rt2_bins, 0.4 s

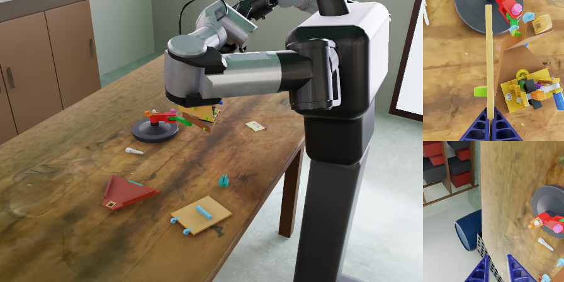R 474 -194 310, 75 37 -54, -56 -8 -83, 17. L 365 79 233, 50 -22 -83, -10 -97 20, 5. Camera -241 1130 788, 40 -76 -51, -88 -47 0

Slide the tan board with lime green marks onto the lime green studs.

0 128 128 128 128 128 128 214 135 126 117 161 119 100 255
